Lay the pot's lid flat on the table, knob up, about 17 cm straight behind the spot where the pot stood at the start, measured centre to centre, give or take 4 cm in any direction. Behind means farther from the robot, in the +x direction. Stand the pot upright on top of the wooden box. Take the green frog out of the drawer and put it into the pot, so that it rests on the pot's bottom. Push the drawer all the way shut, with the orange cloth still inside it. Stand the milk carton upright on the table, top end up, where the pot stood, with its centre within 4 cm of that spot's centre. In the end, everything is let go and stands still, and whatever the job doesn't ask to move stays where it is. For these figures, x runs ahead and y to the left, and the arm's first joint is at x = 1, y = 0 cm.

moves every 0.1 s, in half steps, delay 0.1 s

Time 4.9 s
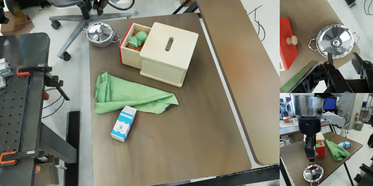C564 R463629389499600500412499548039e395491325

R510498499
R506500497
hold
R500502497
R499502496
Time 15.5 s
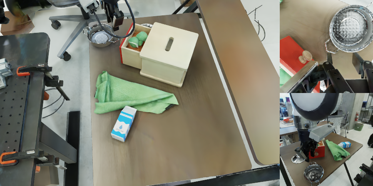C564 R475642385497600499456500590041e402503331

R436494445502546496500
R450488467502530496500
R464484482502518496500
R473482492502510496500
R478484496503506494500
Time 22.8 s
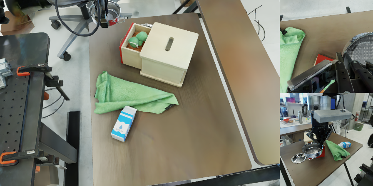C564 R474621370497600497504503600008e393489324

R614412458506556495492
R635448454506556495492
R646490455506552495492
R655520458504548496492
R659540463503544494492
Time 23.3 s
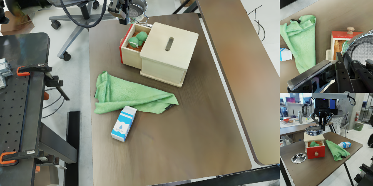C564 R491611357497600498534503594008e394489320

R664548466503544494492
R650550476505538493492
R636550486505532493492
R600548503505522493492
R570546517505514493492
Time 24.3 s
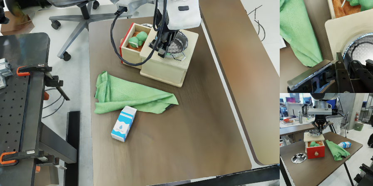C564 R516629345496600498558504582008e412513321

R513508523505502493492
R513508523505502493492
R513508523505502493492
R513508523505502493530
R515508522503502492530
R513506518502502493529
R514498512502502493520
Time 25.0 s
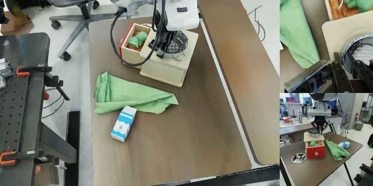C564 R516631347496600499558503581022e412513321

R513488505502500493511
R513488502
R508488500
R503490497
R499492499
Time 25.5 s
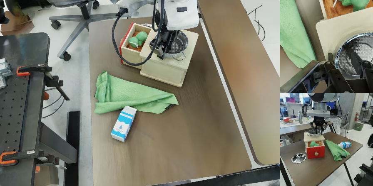C564 R518631348499600500559500581038e413514322

R497492500
R497494500
R496494498
R496494498
R494496497
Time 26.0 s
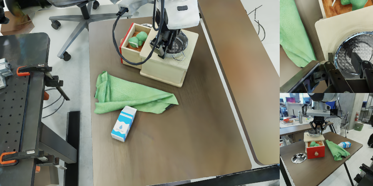C564 R518630348500600500559500581038e412514322

R496498498
R496500498
hold
hold
hold
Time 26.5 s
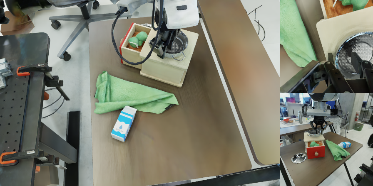C564 R518630348500600500559500581038e412513322

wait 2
R495474494
R492448488
R483430494500498503528
R474420502500496503528
R448440532498488504525
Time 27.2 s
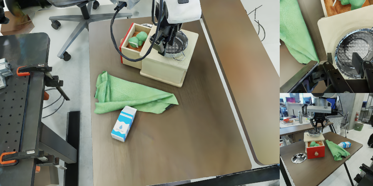C564 R518624347501600501558499581045e410509322

R425464561498480504516
R400498587497472506508
R391520600497466503500
R403532592497466500500
R418536576496468498500
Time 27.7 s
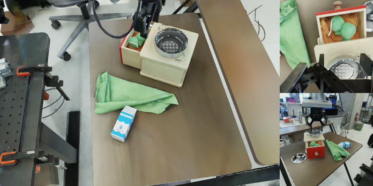C564 R504620361498600502547499589066e404501325

R449522542497478497500
R478510515496486496500
R499498496496494496500
R507494490497496497500
R509494492
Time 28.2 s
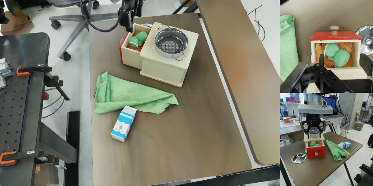C564 R495624370497600501537500593066e401499328

R509496492
R509498495
R506500500
R503500503
R501500504
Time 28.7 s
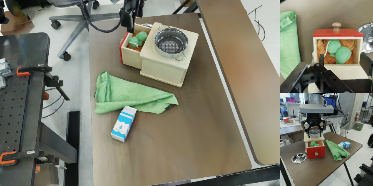C564 R496623368498600500535501594066e401499327

hold
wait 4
R504522502
R508542503
R511564503
R514582503499502499500
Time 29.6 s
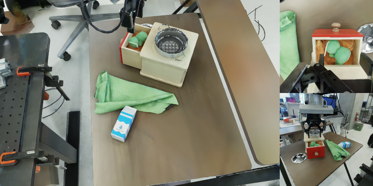C564 R496625369499600500535500594066e402500327

R515578505
R517566506
R517552506
R517542506
R517540506
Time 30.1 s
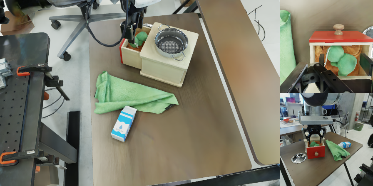C564 R496635368499600500536501593066e405505328

R514540506
R508534503
R500526500
R493518504
R484514506
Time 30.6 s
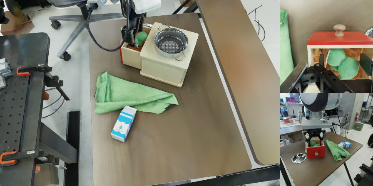C564 R496639368499600500536501593066e406507329

R474512510
R468510510
R466506510
R463500510
R470498506
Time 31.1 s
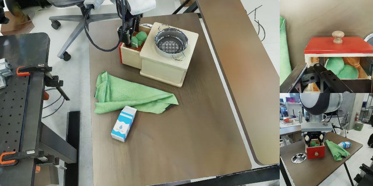C564 R493641371499600500536500593066e406507330

R477496502
R484496501
R490496498
R490498498
R490498498
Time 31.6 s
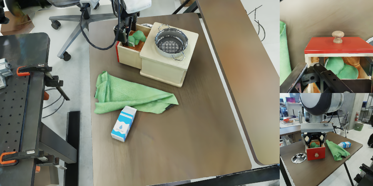C564 R490641371499600500536500593066e404505330

R492498497
R494498497
R499498496
R500500494
R502500496
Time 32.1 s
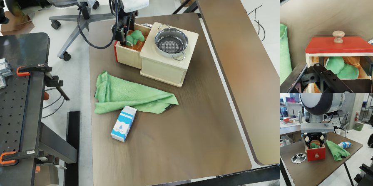C564 R489641372499600500536501593066e404505330

R503502497
hold
hold
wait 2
R506500500500492497500
R509500498500482497500
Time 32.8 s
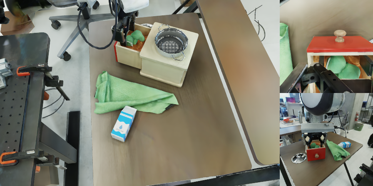C564 R489641371499600499536501593066e404505330

R512500495499470496500
R514500492497460494500
R516500491497454494500
R516500491497450494500
R517502492497450494500
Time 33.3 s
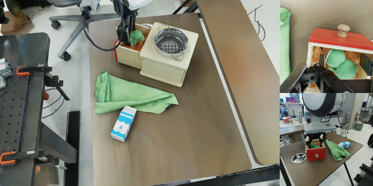C564 R492640370504600497519502598066e404505330

R517502492496450496500
R516502496496450496500
R516504499496448496500
R514506503497450497500
R514508506497452497500
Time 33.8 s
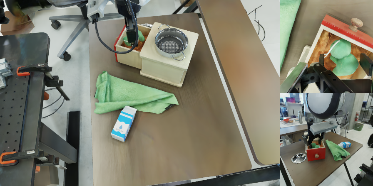C564 R495640369510599494487507599066e404505330

R512512508497462497490
R510518507499470499490
R507518507500480500493
R505518506501486501500
R507514505501490501500
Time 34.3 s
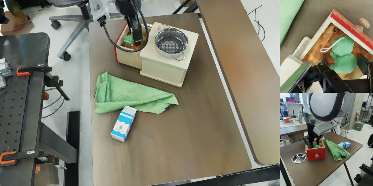C564 R496640369513599493472510595056e404505329

R507512505503492503500
R507512505503494503500
R507512505503494503500
R508510503
R510508505
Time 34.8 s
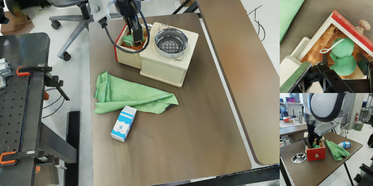C564 R496641369512599494469510595056e405505329

R508506506501500499460
R504502504500500500460
R501500504500500500460
R500498503500500500460
R499498499500500500462
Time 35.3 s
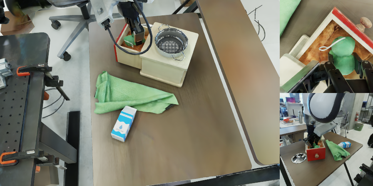C564 R497642370512599495468509594037e406507328

R499500499500500500462
R497500497500500500462
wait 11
R497474500
R494452503
R496408501
R493372498
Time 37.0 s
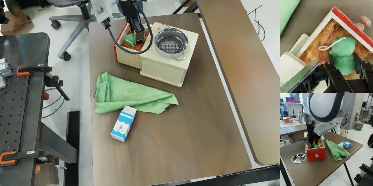C564 R498640370513599495468509594037e405505328

R499360490
R504364483497502506490
R527400470498502507490
R550436460500502508490
R584474450500502508490
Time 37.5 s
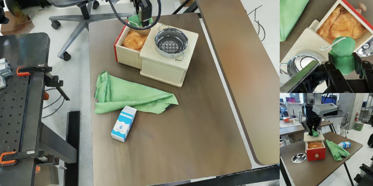C564 R503618367516599495468510594037e400497324

R613500442500502508490
R621518451501502507490
R620530462501500507490
R584530485501500507490
R551522505503500506490
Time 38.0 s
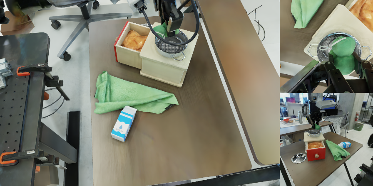C564 R521616354515599493469511594034e407504320

R523512519504500507469
R508504523504500507469
R502498520502502509470
R501498513501502507490
R502498509
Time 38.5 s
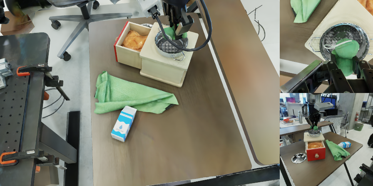C564 R525618355514599494468510594030e411510320

R504502504
R501504501
hold
hold
hold
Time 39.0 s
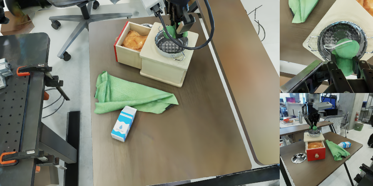C564 R526619356512599494468509594030e412512321

hold
R497496500
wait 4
R500516500
R503536500
R503544500
R504550502
R507548502
R514544503
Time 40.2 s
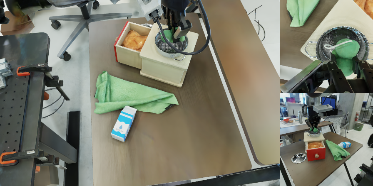C564 R524624355510599494468509594029e413514321

R514536503502500493490
R511532503502500493490
R511524500502500493490
R511516500502500493490
R511512500502500493490
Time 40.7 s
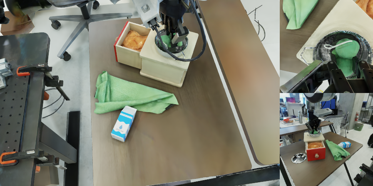C564 R523628355510599494468509594029e414516321

R511510500502500493490
R508510500500500494490
R508510500
R507510499502500496516
R504506499500500497516
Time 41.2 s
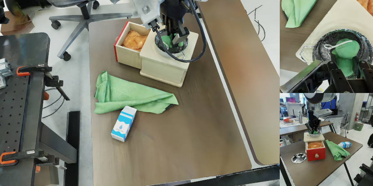C564 R524629356511599495468509594029e414516321

R503504497500500497516
R500500497499500499510
hold
hold
R500496497
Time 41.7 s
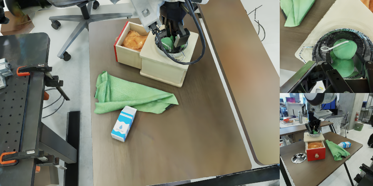C564 R525630356512599495468509594046e414517321

R500496497
R500496497
hold
hold
hold
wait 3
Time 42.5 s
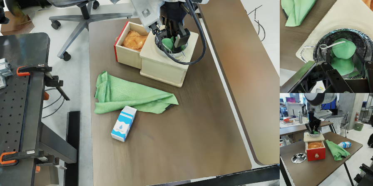C564 R525630355512599495468509594046e414517321

hold
hold
hold
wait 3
R497472500
R497444500
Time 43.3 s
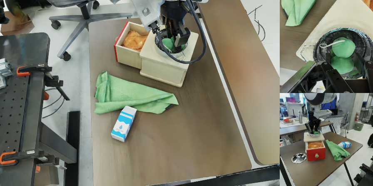C564 R525629356513599495468509594046e413515321

R489408502500504500500
R479384503
R444394516499514496500
R413412526499524493500
R372448539500534489500
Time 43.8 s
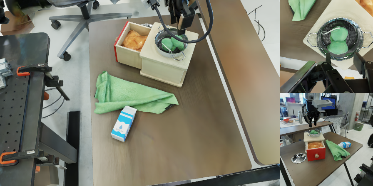C564 R525613357516599494473510596046e409507321

R351470548501538483500
R338492549502540479500
R332502548505542476500
R340526545508544473500
R347544541511546474500
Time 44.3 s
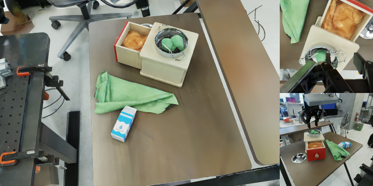C564 R501609368525596488499513599046e393491327

R373578533512546472500
R396604528514544474500
R427624524514538476500
R451636521512532478500
R485634516509520483500
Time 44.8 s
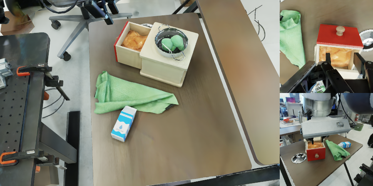C564 R478624373536592484530505595046e382488337

R507628513506510489500
R534596507505502493500
R555564504
R572534501502496496500
R579518500503496497500
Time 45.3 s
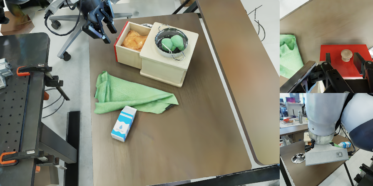C564 R476642372539590482538502592046e385499348

R592512494504494499500
R599514490503494500500
R605516484504494502500
R608518485503494503500
R592520491503494503500
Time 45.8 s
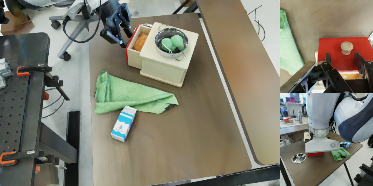C564 R493641366541590483538500592046e393503345

R577522497500494503500
R558522504500496503500
R544522509498496504500
R529522514500496506500
R519520515500496506500
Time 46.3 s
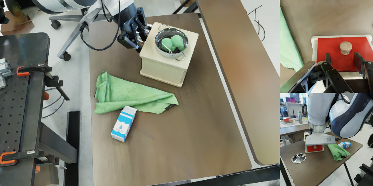C564 R503642363542589483538499593046e399507341

R514520515500496506500
R511518512500496506500
R511518512500496506500
R511518512
R511516509
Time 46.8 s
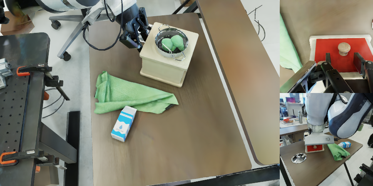C564 R504643364541590484537500593046e400508341

R508512506
R506506503
hold
hold
R500496497
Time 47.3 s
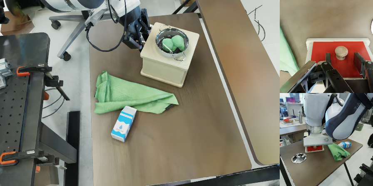C564 R505645365540590484536500593046e401510340

R500496497
R500496497
R499496499
R499496499
R499496499
R499496499
R499496499
R473488503501502499500
R447478511503506500500
R420466495506522503526
R396458482510536507526
R390456455511552509523
R391454432512560510514
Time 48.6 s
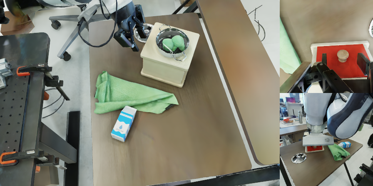C564 R498642364537591483544499590062e398506341

R404460414511564512506
R413466406509566510500
R428474401508568509500
R436482398508570509500
R446486397507570507500
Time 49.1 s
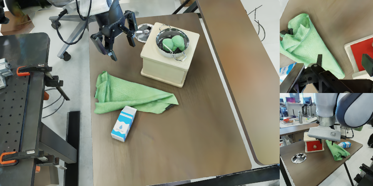C564 R486636347522594475577499563072e393495336

R453490396505570506500
R462492397501570504500
R467494397500570503500
R476496400497570503500
R484500403496570501500
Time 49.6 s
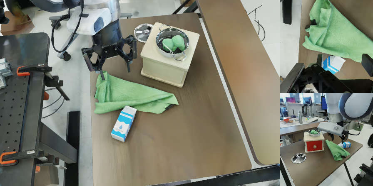C564 R481636326506595470596502526072e394493331

R498504407492568500500
R512508407489568500500
R528516409487568498500
R539524412483568496500
R546528423483562496500
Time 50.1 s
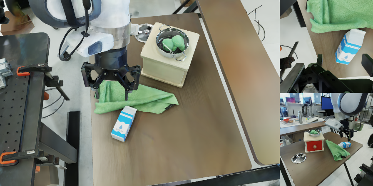C564 R481636308492594466599504486072e398496328

R548530434482554498500
R537526460486538497500
R528520480489522497500
R517512495492514497500
R508506500494510497500
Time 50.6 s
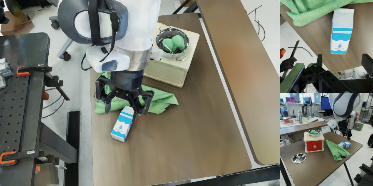C564 R486639300485591463594502467072e404503329

R506502500494508497500
R504502502496508498500
R503502500496506498500
hold
hold
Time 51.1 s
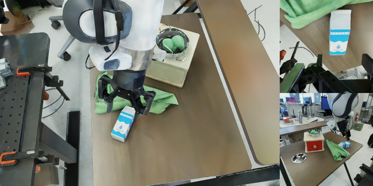C564 R487640300484591461593501463072e404505329

hold
hold
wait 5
R501522504503498500500
R501546507503496500500
R504572507
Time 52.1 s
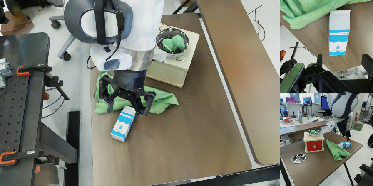C564 R487640300484591461593500462072e405506330

R507592507501494499500
R513586505503494497500
R515574502503496497500
R513554502504498496500
R511538503506498495500
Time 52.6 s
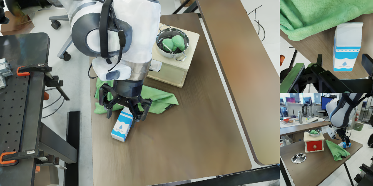C564 R485652300482590459593502464072e408513332

R510524505506498495500
R511516506506498495500
R511512506506498495500
R511512506506498495500
R511512506506498495500
R510512505506498495500
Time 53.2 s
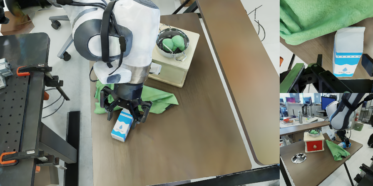C564 R486655300483590459593501464072e409516332

R507510505504500496500
R503506500
R500504500501500499460
R499500501500500500460
R497500500500498500460
